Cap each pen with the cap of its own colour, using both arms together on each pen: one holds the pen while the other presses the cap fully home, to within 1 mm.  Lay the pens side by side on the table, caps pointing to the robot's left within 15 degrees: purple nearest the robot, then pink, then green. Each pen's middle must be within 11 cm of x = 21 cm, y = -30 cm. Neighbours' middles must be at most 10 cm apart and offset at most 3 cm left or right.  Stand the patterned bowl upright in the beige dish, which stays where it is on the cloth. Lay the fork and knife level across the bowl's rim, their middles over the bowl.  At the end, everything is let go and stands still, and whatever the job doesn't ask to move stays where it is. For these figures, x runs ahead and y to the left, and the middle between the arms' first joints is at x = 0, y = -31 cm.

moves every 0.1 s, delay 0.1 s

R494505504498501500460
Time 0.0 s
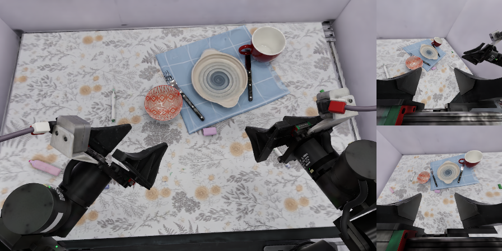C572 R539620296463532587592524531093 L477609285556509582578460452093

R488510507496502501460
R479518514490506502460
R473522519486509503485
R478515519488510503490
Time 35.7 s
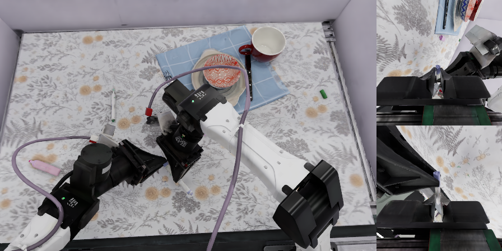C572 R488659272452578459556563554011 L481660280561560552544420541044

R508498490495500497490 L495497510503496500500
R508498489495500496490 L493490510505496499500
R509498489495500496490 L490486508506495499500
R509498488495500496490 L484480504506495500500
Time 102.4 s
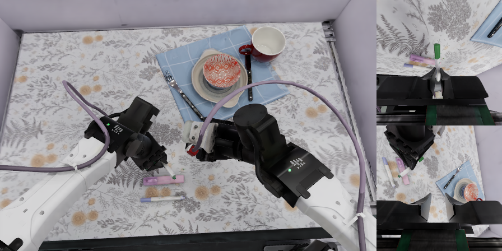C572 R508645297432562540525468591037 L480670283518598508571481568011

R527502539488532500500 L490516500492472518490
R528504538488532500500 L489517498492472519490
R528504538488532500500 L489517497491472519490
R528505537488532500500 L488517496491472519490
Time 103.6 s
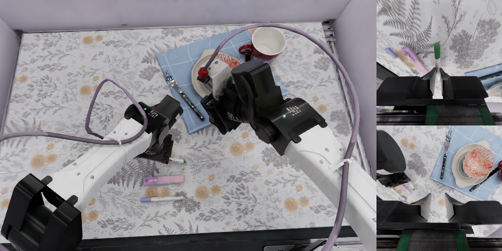C572 R516648310452576544570503571037 L481680286490599494520508598011

R516509521501514496500 L487510490495493511490
R516507522502512496500 L487511489495495510490
R515505522504510496500 L488511490496497510490
R515503522505509496500 L488507490497499509490
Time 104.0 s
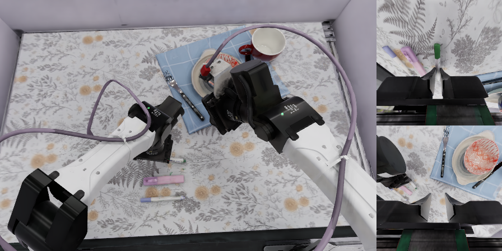C572 R516649309454578543574506567037 L480682286487599491513511599011

R515502523506508495500 L488506490497500508490
R515502523506508495500 L488504490497501508490
R515502523506507495500 L488504490497501508490
R513502521506506496500 L488504490497501508490
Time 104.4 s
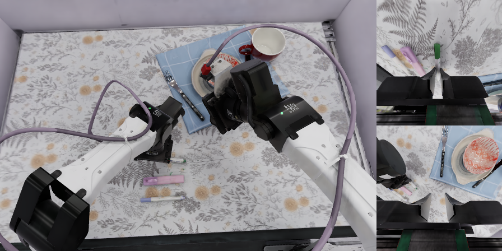C572 R517650311457578544576505565037 L480682286487599491513511599011

R509500517505505497500 L488504490497501508490
R504498511505503498500 L489504490497501507490
R501497506503501499500 L491503492497500506490
R500498503 L493502494498500504490
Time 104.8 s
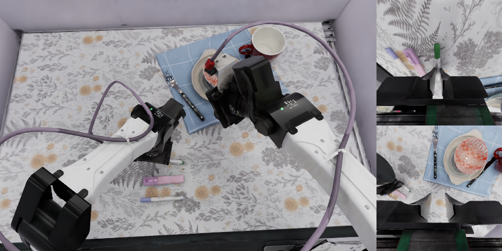C572 R520650315461577550579500561037 L479683285482598490513513598011

L495502496
R499500499 L498501498
R499501498
R499501498
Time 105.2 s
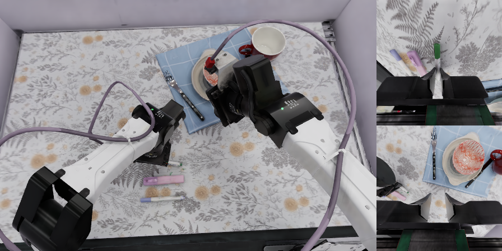C572 R520650316461577550579500561037 L478683284480597489512514598011

R499501498
R499501498
R499501498
R499501498
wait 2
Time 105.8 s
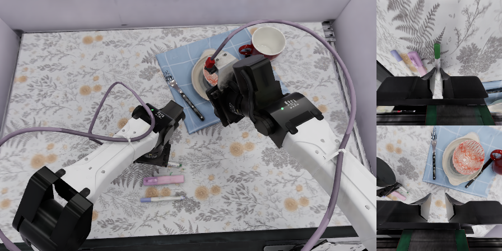C572 R520650316461577550579500561037 L477684284480597488512515598011

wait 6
R501501499500500500493 L501499501500500499516
R501501499500500500493 L501499501500500499516
R500501499500500500495 L501499501500500499515
hold
hold
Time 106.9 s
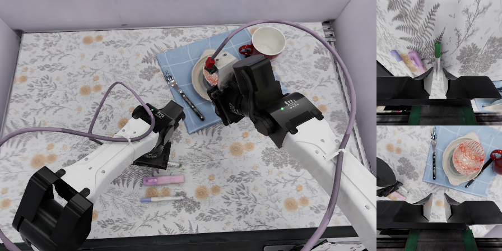C572 R520650316461577550579500561030 L477684284480597488512515598026

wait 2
R493506507 L501494501
R485512514 L501489501
R476518524 L500483501
R468519531 L500478501
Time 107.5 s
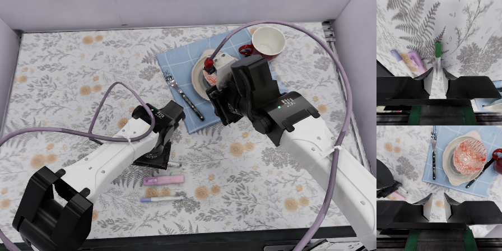C572 R518654317462579548579501562030 L477683283480597488512515598026

R464514535503500501500 L501473502502500499500
R472505529504501502500 L500475501
R473505530505502502500 L495470501504500498500
R473508530504503502500 L491466501507500497500
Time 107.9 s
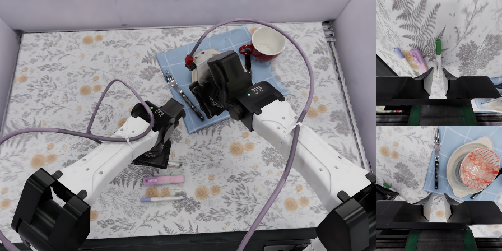C572 R510660324461580546577501563030 L478681283480597488512515598026

R468512535504503502500 L488461501509500496500
R472511528503502502500 L487468500507500498500
R479513521503502501500 L476472499507501499500
R484512516503503501500 L464476499507501500500
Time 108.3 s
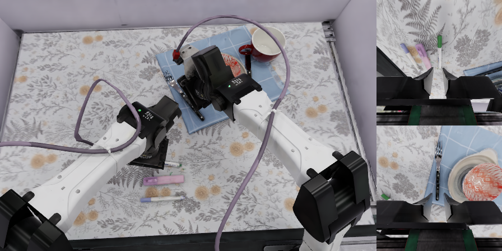C572 R502667331461580546577501563030 L477670283486599496513506599026

R485511518504503502500 L455475498508501500500
R486507516504502502500 L453471502511501498500
R490502512504502502500 L455471505513502497500
R492495509504502502500 L455477505513503498500
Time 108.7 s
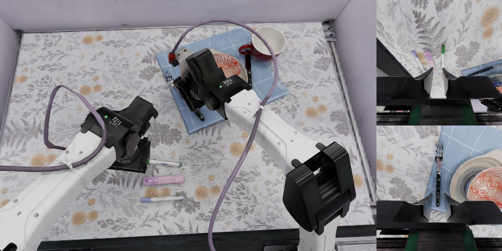C572 R500673333462580546578501563030 L464663281489599502511499599026

R493490509504502502500 L454480504512503499500
R493491508504502502500 L454481504512503499500
R494491507503502502500 L455481505512503499500
R494493506503502502500 L455481505513504498500
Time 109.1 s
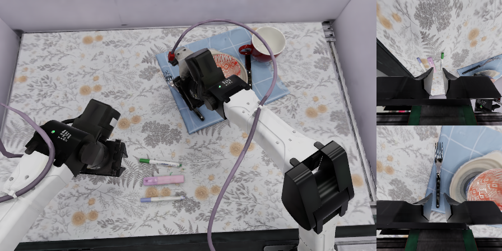C572 R499671334461578548578500562030 L451657280492599511510490599026

R496496504 L455481504513504498500
R499499502 L457482503512505498500
L461482503511505498500
L466484503510506498500
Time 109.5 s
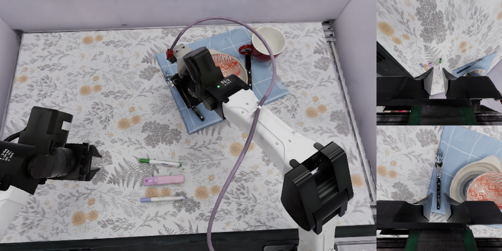C572 R498670335461577550579500561030 L436651279494597521508479597026

L471487503509506498500
L477489503508505498500
L482491503507505499500
L486492504506505499500
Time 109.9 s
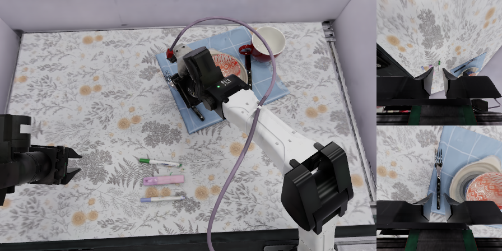C572 R497670336461577550579500561030 L428648278496596527508473596026

L488493505506504499500
L489494505505504499500
L489493505506503500500
L490493505506503500500
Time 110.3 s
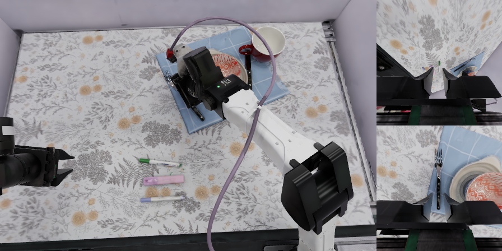C572 R497670336461577550579500561030 L425647277498596528510472595026

L490492506506502500500
L490493506506502500500
L493494506505502500500
L495494507505502501500
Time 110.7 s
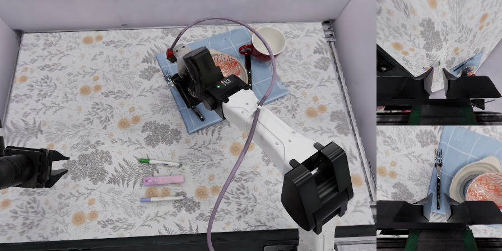C572 R497670336461577550579500561030 L422646277499595530510470595026

L497494507505502501500
L497494507505501501500
L497494507505501501500
L497495507505501501500
